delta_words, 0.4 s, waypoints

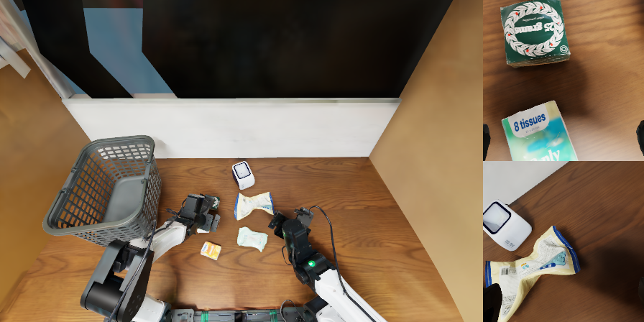R 178 702 340, 4 48 87, 87 41 -27, 89. L -141 801 392, 21 81 54, 94 -2 -34, 94. Camera 871, 1 74 67, 100 -1 0

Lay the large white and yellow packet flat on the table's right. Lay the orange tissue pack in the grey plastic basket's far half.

R left 48 down 30 away 43 tipnear 15 cw 15 tipleft 17 close 9 L right 2 up 6 near 77 ccw 1 tipleft 1 open 2
